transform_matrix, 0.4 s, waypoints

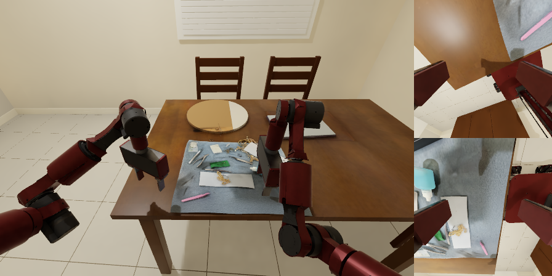R 546 -197 112, 1 1 -100, -100 3 -1, 92. L 553 202 111, -1 -1 -100, -50 -86 1, 92. Base. Camera 91 0 662, 79 0 -61, -1 -100 -1
right matrix: -0.033 -0.999 0.007 0.546 -0.999 0.033 0.006 -0.197 -0.006 -0.006 -1.000 0.112; gripper: 0.092
left matrix: 0.864 -0.503 -0.010 0.553 -0.503 -0.864 -0.005 0.202 -0.006 0.009 -1.000 0.111; gripper: 0.092
base: 0.000 0.000 0.000

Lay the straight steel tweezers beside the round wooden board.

right matrix: -0.033 -0.999 0.007 0.546 -0.999 0.033 0.006 -0.197 -0.006 -0.007 -1.000 0.112
left matrix: 0.865 -0.502 -0.007 0.553 -0.502 -0.865 -0.008 0.201 -0.002 0.011 -1.000 0.111
base: 0.020 -0.002 0.000
